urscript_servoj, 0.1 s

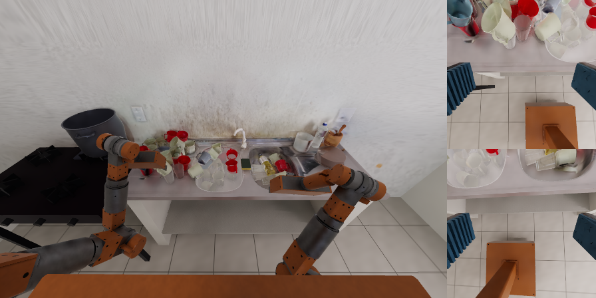R joints 126 -115 -77 -126 -26 126 -23, 421 -228 410, 48 9 -88, -1 -99 -10, 88. L joints -121 -95 113 -124 5 127 -19, 527 319 434, 50 0 -87, -1 -100 0, 88. Torso joints 359. Base. Camera 56 1 925, 77 1 -63, 1 -100 -1
servoj([2.1993, -2.0000, -1.3490, -2.1914, -0.4483, 2.1993, -0.3965]) # right
rq_move(0) # right
servoj([-2.1163, -1.6639, 1.9680, -2.1657, 0.0948, 2.2201, -0.3365]) # left
rq_move(0) # left
set_torso([0.359])
set_base([0.000, 0.000, 0.0000])

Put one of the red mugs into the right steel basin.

set_base([0.010, 0.000, 0.0000])
